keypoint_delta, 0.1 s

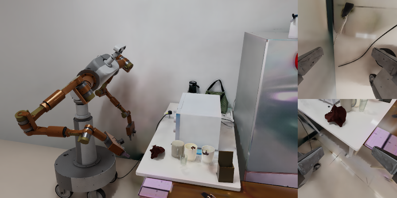R -142 827 1351, 64 71 31, 42 1 -91, 84. L -178 1323 2445, 10 99 0, -22 2 -98, 84. Base. Camera 954, 0 34 94, 100 0 0

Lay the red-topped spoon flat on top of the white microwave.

R542459507507500494492506487 L500500500500500500500500500 B500500500
